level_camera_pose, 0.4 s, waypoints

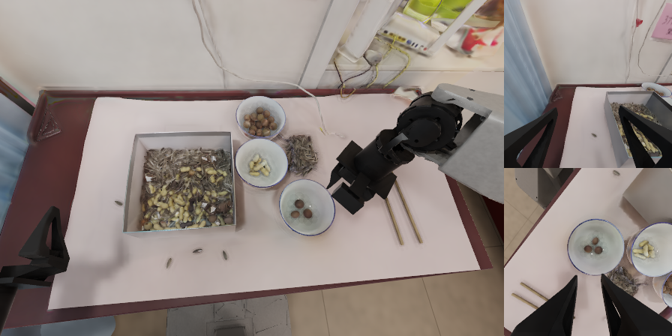R 223 443 141, -20 96 -19, -73 -1 69, 35. L -296 358 61, -7 14 99, 100 0 7, 89. Camera 603, 9 92 38, 100 -10 0
R556611285480596481427499569035 L426590265493514599600500507089

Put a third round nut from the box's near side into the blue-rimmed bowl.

R558609286477595479432500573036
